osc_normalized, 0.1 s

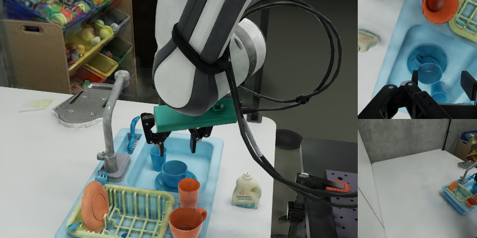R 463 -104 177, 7 -18 -98, 92 40 0, 61. Camera 322 537 640, 18 -84 -51, -98 -21 0

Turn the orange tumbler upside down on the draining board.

[-0.023, 0.061, 0.008, -0.003, -0.005, -0.116, -0.40]
